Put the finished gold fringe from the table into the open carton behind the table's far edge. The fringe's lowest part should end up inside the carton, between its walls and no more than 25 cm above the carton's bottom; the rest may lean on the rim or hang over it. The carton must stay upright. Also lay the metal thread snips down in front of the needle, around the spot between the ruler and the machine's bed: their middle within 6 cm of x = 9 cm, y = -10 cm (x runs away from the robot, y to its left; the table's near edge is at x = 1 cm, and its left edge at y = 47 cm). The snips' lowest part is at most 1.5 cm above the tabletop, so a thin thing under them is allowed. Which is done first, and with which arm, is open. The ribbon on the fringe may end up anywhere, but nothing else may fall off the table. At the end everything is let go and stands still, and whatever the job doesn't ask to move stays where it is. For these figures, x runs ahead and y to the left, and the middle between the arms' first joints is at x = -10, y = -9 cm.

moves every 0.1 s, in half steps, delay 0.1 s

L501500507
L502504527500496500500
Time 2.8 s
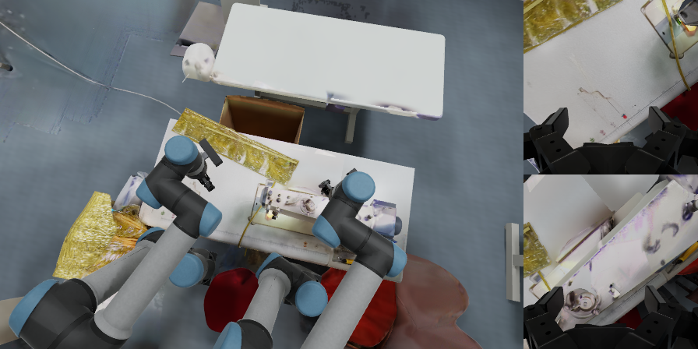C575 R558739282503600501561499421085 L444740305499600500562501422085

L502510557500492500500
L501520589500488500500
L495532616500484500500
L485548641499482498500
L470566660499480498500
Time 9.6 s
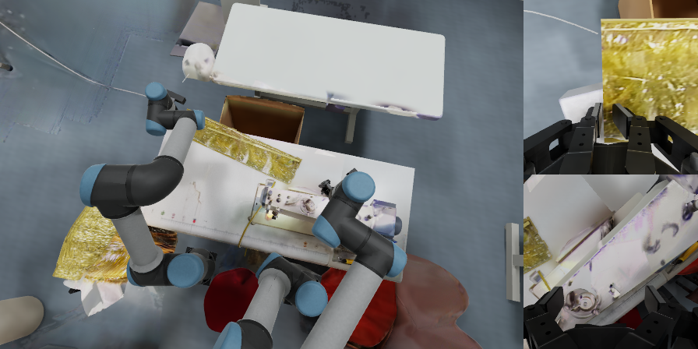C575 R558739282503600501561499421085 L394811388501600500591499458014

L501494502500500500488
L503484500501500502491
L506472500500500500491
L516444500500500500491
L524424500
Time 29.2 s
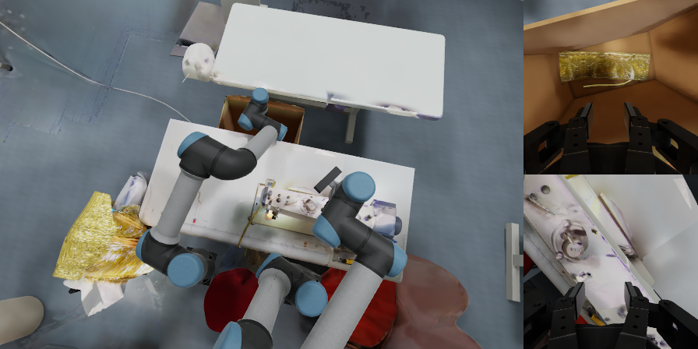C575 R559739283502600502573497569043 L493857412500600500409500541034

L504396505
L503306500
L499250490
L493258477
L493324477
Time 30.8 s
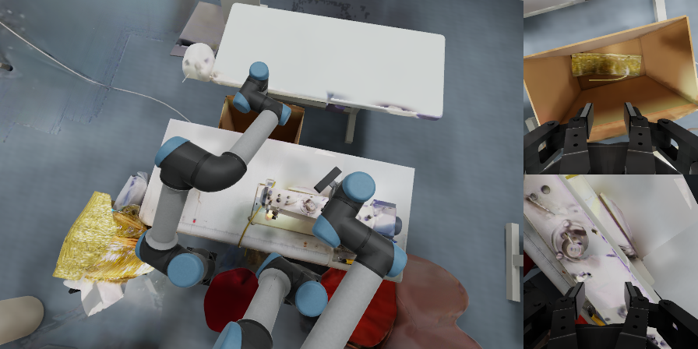C575 R559739283502600502573497569043 L492807409500600500409500541034

R549508459494502500500
R572514437490504501500
R585516415489504502500
R589520398486504505500
R584522384485506508500
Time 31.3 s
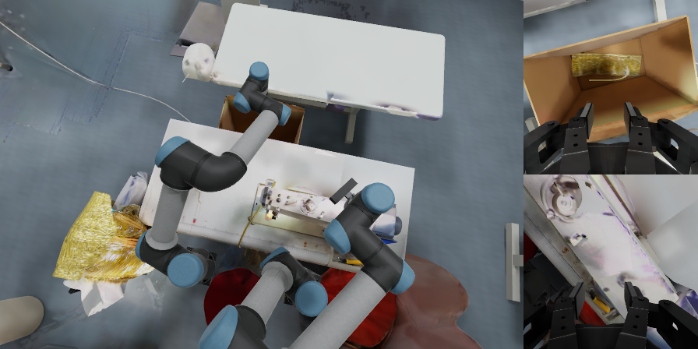C575 R572741270501600496574502567043 L492807409500600500409500541034

R574522374486506512500
R558522369489506512500
R541522374492504515500
R526520381493506514500
R514518397495504515500
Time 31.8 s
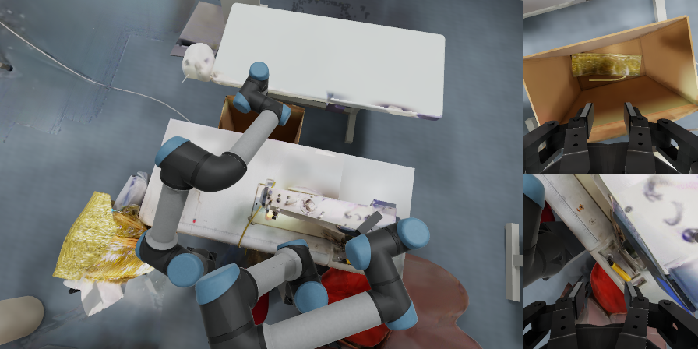C575 R586747242492599487577515563043 L492807409500600500409500541034

R504516414498504513500
R498512438499502511500
R498506462500502506500
R498502483
R500502494
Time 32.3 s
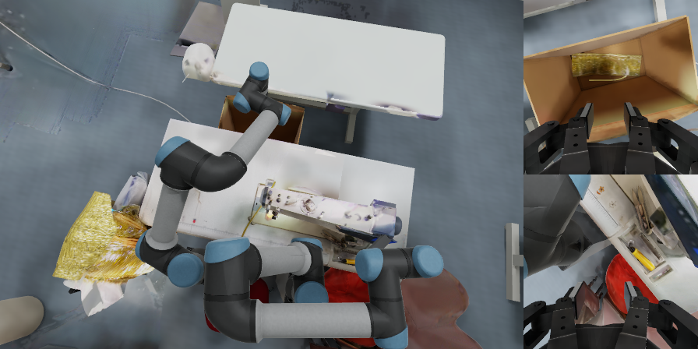C575 R587749227483598486577522560043 L492807409500600500409500541034

hold
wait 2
R503508500501500504500
R511530504506498513500
R522562507517498525500
R531596508527498537500
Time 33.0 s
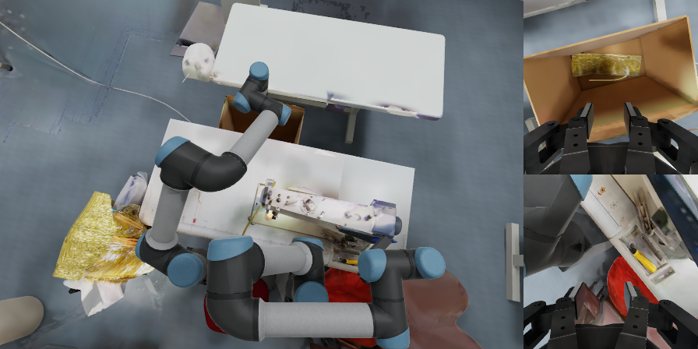C575 R588752227479597488576524561043 L492807409500600500409500541034

R532620509538502544500
R526636512548504549500
R514642517556508546500
R503640519565512544500
R494630524570518537500
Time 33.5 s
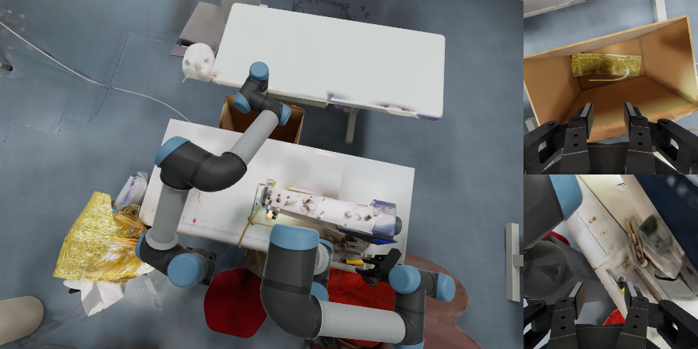C575 R593780230447583521568526568043 L492807409500600500409500541034

R489612530569524530500
R486592536565528523500
R488572537560528517500
R489552533552526511500
R492536528538522507500
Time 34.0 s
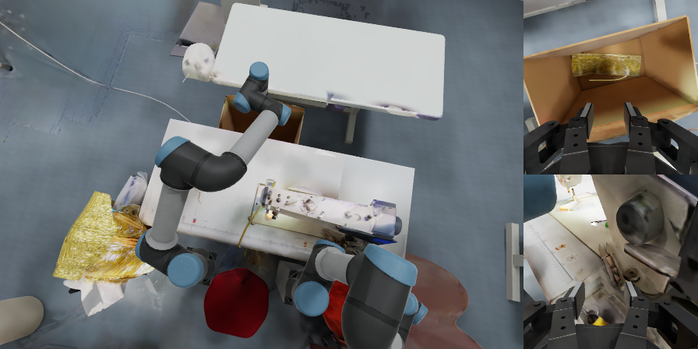C575 R590802237442548566577507563043 L492807409500600500409500541034

R496520517524516503500
R499508508510508502500
hold
hold
hold
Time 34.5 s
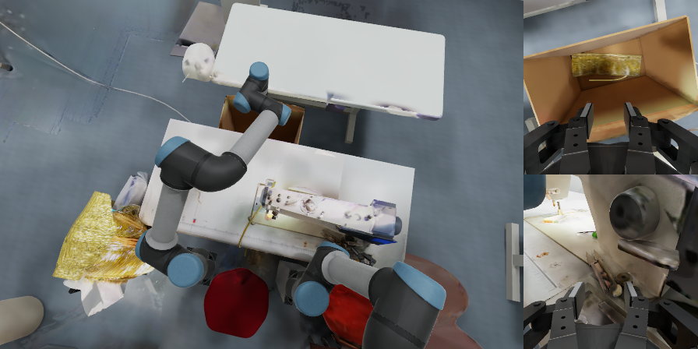C575 R589806240448537577583500556043 L492807409500600500409500541034

hold
R501502502
R501502504
R500502506
R498502504
R498502504
R500502506
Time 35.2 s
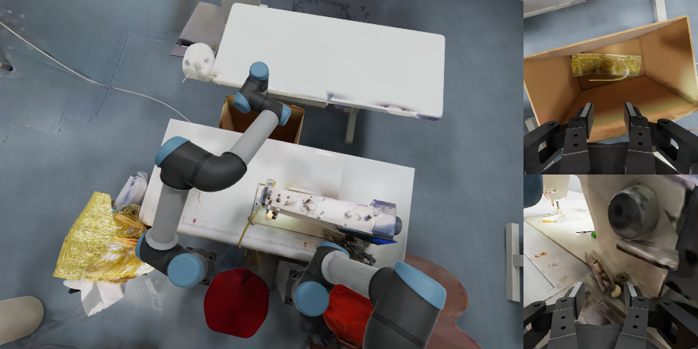C575 R589806241448537577583500556043 L492807409500600500409500541034

R500502506
R498502507
R497502505503500500500
R498502507
R500502506
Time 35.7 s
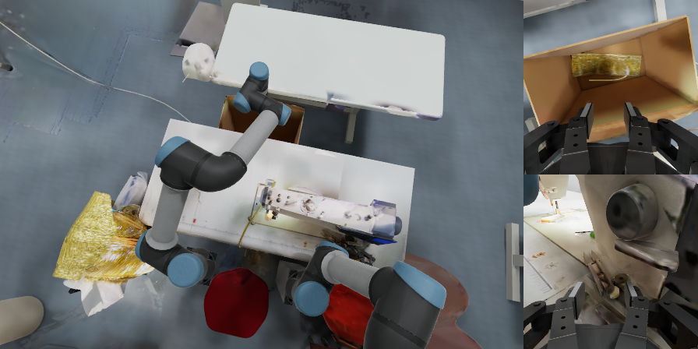C575 R589807242448536577583499556043 L492807409500600500409500541034

R498502504
R498502504
R498502504
R500502506
R498502504501502502500
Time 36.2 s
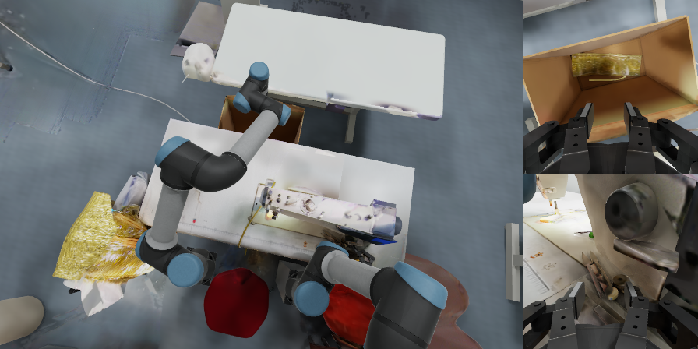C575 R589807243448536577583499556043 L492807409500600500409500541034

R497502505
R497502505
R498502507
R498502504
R498502504
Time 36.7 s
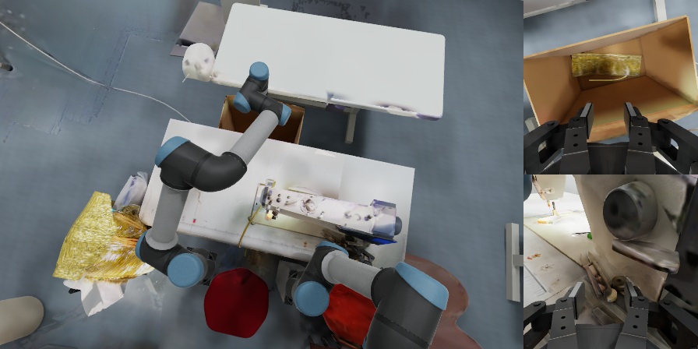C575 R589807244448535578583499555043 L492807409500600500409500541034

R498502504
R497502505
R497502505
R495502507
R497502505
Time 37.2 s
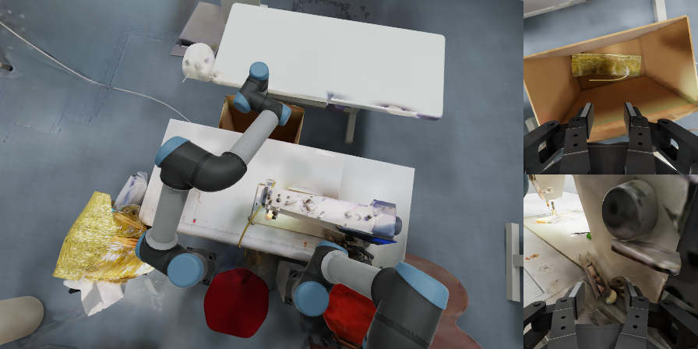C575 R589808245448535578583499555043 L492807409500600500409500541034

R497502505
R495502504
R495502507
R495502507
R497504505
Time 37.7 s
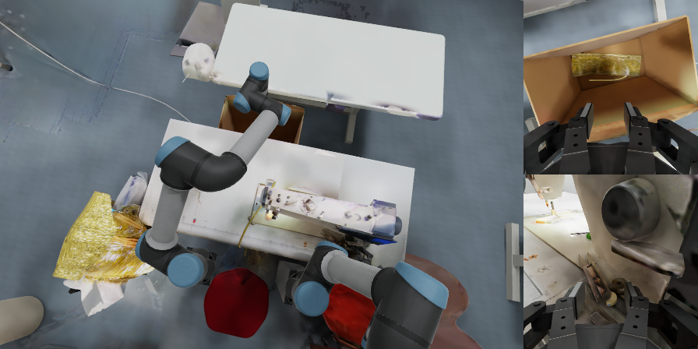C575 R588808246448535578583499555043 L492807409500600500409500541034

R495504504
R495502504
R497502505
R497502505
R497502505
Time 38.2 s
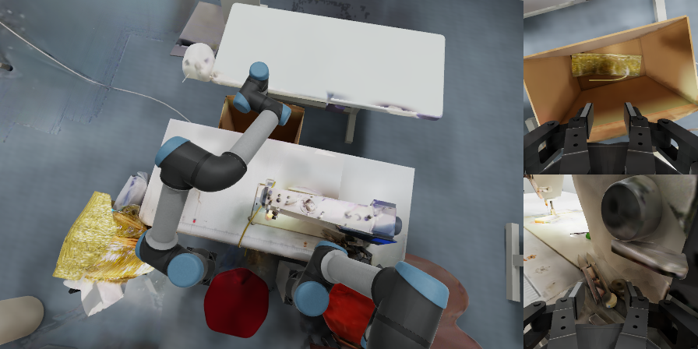C575 R587809247448535578583499555043 L492807409500600500409500541034

R495500504
R495502504
R497502505
R497502505
R497502505
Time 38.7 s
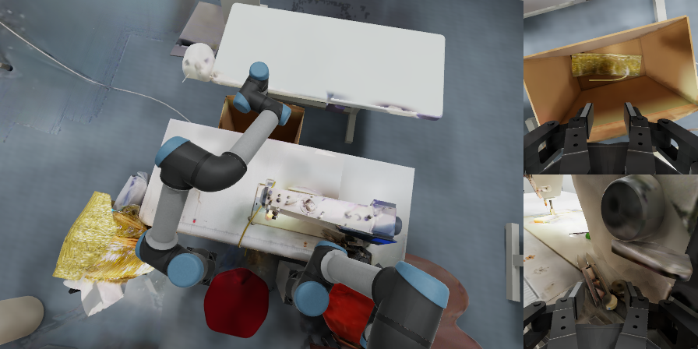C575 R587809247448535578583499555043 L492807409500600500409500541034

R495502504
R497502505
R497504505
R498504504
R498504501
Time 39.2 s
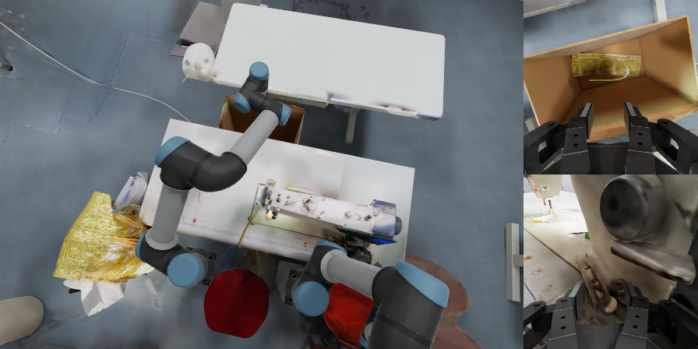C575 R586810248448535578583499555043 L492807409500600500409500541034

hold
R500500500
hold
R500498500
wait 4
R502498499
R502496499
R496496495500500500495
R488498492500500500495
R485500489500500500491
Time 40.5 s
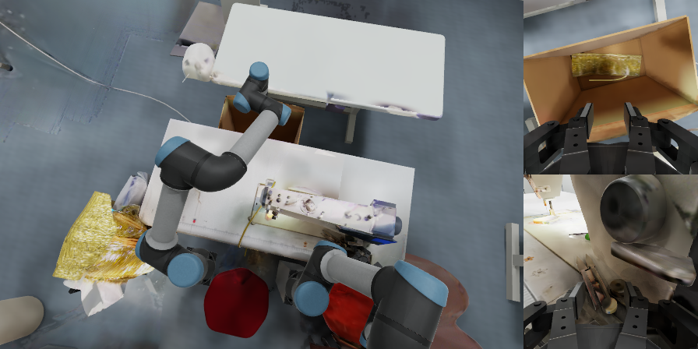C575 R586809248448535578583499555042 L492807409500600500409500541034

R485500489500500500495
R489500491500502500493
R492500494
R495500497502500499467
R497500500502500499470
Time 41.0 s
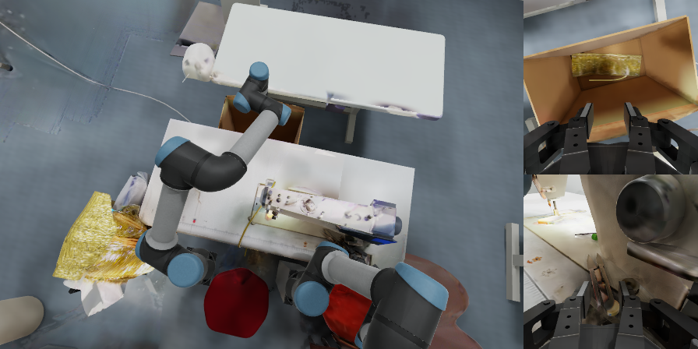C575 R583809246448535578583500555030 L492807409500600500409500541034

R500500500500500500472
R500500500500502500477
R500500500500500500477
R500500500502500499477
hold
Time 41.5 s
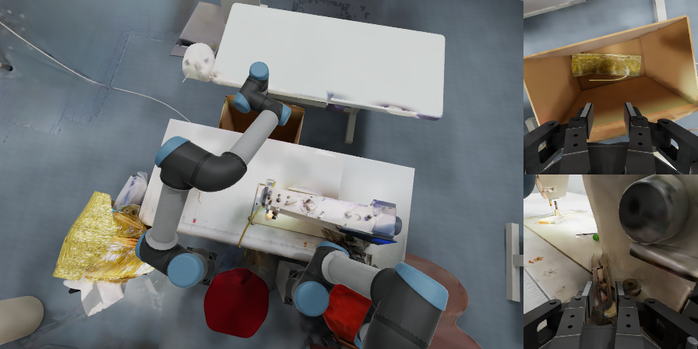C575 R583809246448535578583499556022 L492807409500600500409500541034

R503500500500502500479
R503500500500502500481
R500500500500500500481
R500500500500500500481
hold
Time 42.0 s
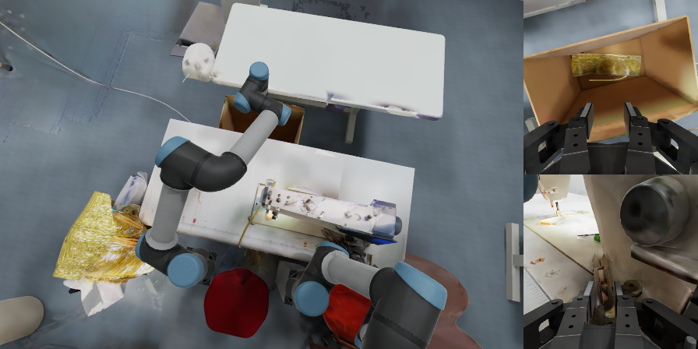C575 R582808246447535578583500556020 L492807409500600500409500541034

hold
hold
R506492495
R512484489
R510472484487500498490
R504464483475498495490
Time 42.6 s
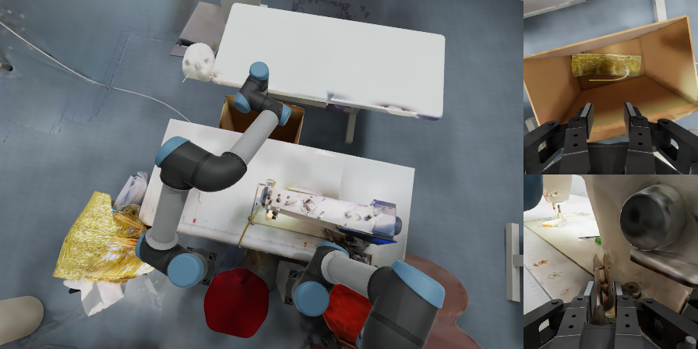C575 R583807245447535578583500556019 L492807409500600500409500541034

R491456484461496492490
R484456488458494492490
R479456489457494490490
R479456489455494491490
R478456487455494491490
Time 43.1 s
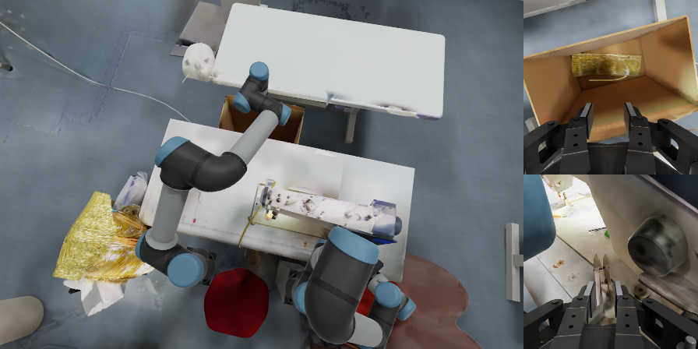C575 R581798242448556564581511557019 L492807409500600500409500541034

R480456486455494491490
R480456486457496490490
R481454487455496491490
R481454487455496491490
R481454487455494491490
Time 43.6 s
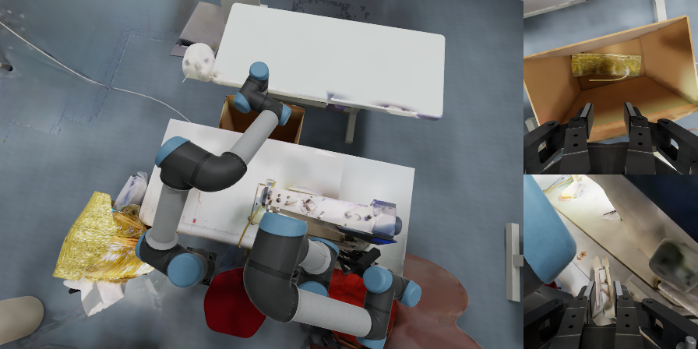C575 R576787239451580535580526553019 L492807409500600500409500541034

R480454486454494490490
R480454486454494490490
R481452487455494491490
R481452487455494491490
R485460489464496492490
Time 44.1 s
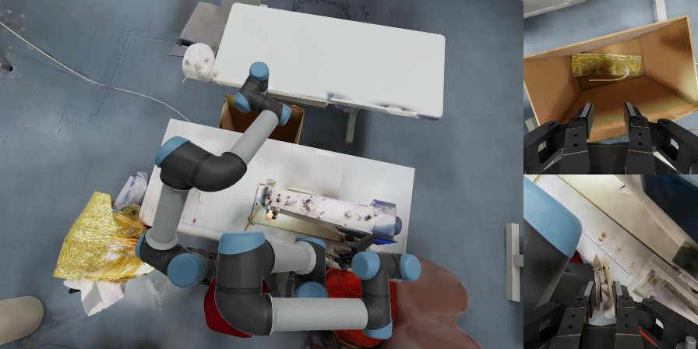C575 R572777235456590503580538546019 L492807409500600500409500541034

R489470491471496494490
R495486494487498498490
R497494497494498500490
hold
hold
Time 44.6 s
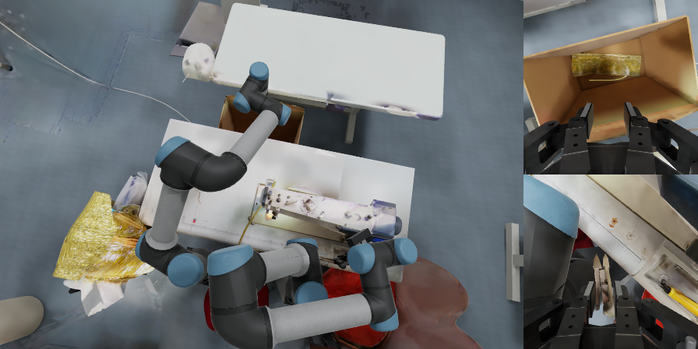C575 R570773234459590488581542541019 L492807409500600500409500541034

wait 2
R493500504500504494490
R487500506501506489490
R478502511501510483490
R475504514503512482490
R471504515503514479490
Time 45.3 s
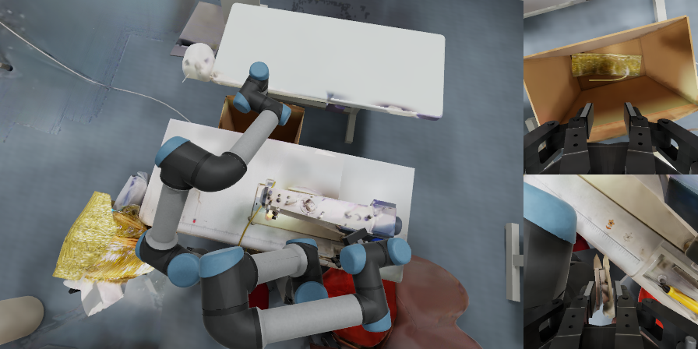C575 R568773235465593490585536538019 L492807409500600500409500541034

R478504511502510485490
R478504511502508485490
R476506513502510485490
R471506515503512479490
R475504514503510482490
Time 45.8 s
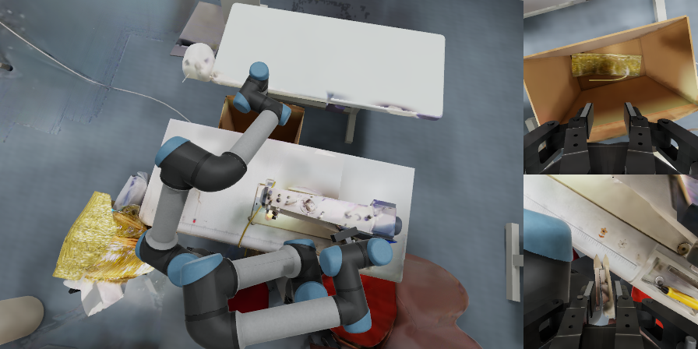C575 R563773238477597494592524532019 L492807409500600500409500541034

R475504514501510480490
R473504515501512480490
R471506515503514479490
R474504512503510482490
R475504511503510482490
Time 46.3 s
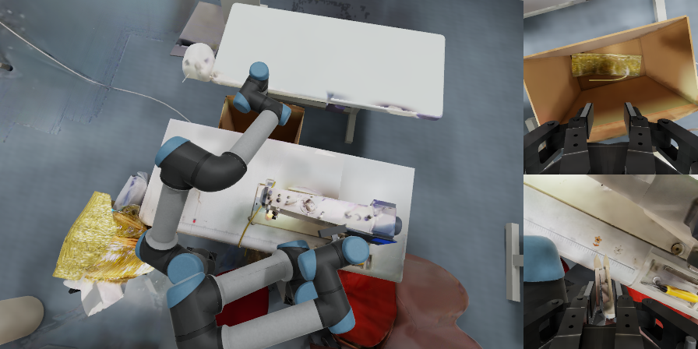C575 R557774241493600497597507522019 L492807409500600500409500541034

R474504512501510480490
R471506515503514479490
R474504512503512482490
R475504511503512482490
R475504511503510479490
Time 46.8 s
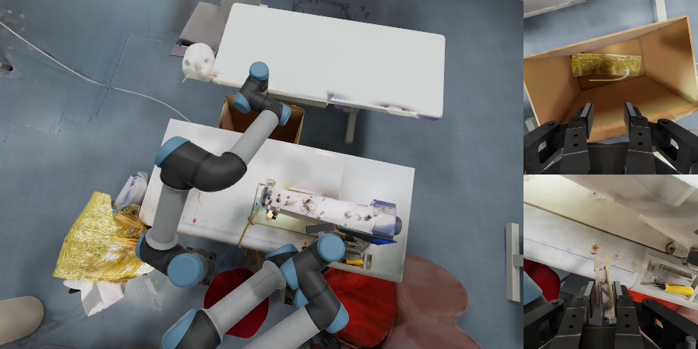C575 R551774244508600498599492513019 L492807409500600500409500541034

R471506515501512477490
R474504512503510482490
R475504511503512482490
R475506511503512482490
R471506512503512479490
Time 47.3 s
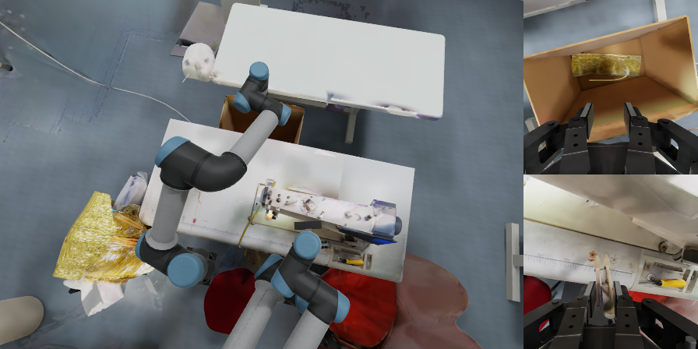C575 R545774247523597499597477504019 L492807409500600500409500541034

R475506511501510483490
R473508508505510485490
R473512508509510489490
R468512506514508488490
R476512505512508489490
